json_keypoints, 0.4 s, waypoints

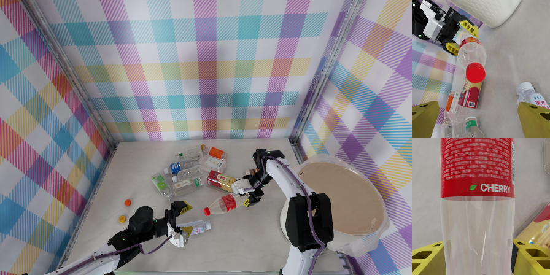R 316 -176 133, -17 53 -83, 90 43 9, 55. L 215 36 170, 39 -87 -31, -60 1 -80, 79. Camera -63 -51 888, 70 2 -71, 0 -100 -3
{"right": {"points": [335.6, -239.5, 232.2, 282.2, -191.4, 129.1, 349.4, -159.6, 136.2]}, "left": {"points": [168.4, 140.1, 206.5, 185.7, 36.5, 130.2, 244.7, 35.2, 209.4]}}

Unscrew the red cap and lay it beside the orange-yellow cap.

{"right": {"points": [331.4, -235.7, 246.3, 293.8, -171.8, 150.5, 324.4, -158.6, 153.1]}, "left": {"points": [174.2, 133.5, 223.5, 195.8, 26.2, 153.6, 249.8, 28.8, 236.6]}}
